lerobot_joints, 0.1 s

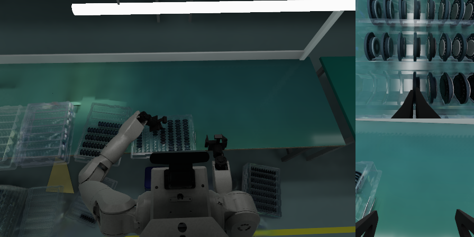R joints 30 -4 -3 125 -3 -27 1, 455 -247 129, 93 1 -37, 2 -100 3, 89. L joints 28 37 -45 -89 -6 27 66, 556 100 48, 2 -54 -84, -100 -4 1, 3. Camera -17 19 1361, 44 -2 -90, -2 -100 2
{"right_j1.pos": 29.8, "right_j2.pos": -4.2, "right_j3.pos": -3.2, "right_j4.pos": 125.0, "right_j5.pos": -3.1, "right_j6.pos": -27.0, "right_j7.pos": 1.0, "right_grip.pos": 99, "left_j1.pos": 27.9, "left_j2.pos": 37.1, "left_j3.pos": -45.4, "left_j4.pos": -88.7, "left_j5.pos": -5.7, "left_j6.pos": 26.9, "left_j7.pos": 65.9, "left_grip.pos": 3}

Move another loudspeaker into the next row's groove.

{"right_j1.pos": 30.0, "right_j2.pos": -4.2, "right_j3.pos": -3.2, "right_j4.pos": 124.9, "right_j5.pos": -3.1, "right_j6.pos": -26.8, "right_j7.pos": 1.0, "right_grip.pos": 99, "left_j1.pos": 28.2, "left_j2.pos": 37.4, "left_j3.pos": -45.1, "left_j4.pos": -89.4, "left_j5.pos": -5.5, "left_j6.pos": 27.5, "left_j7.pos": 66.4, "left_grip.pos": 0}
